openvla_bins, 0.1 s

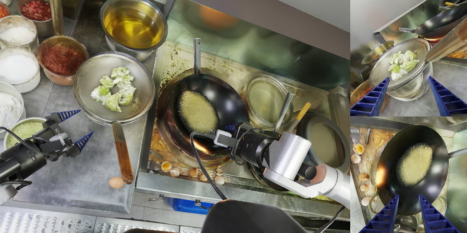R 175 61 832, -37 -16 91, 27 -96 -6, 41. L -285 19 755, 62 -49 62, 38 87 31, 78. Camera 963, 35 -34 -87

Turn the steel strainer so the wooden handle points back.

136 133 129 132 124 115 103 133 127 128 124 134 149 191
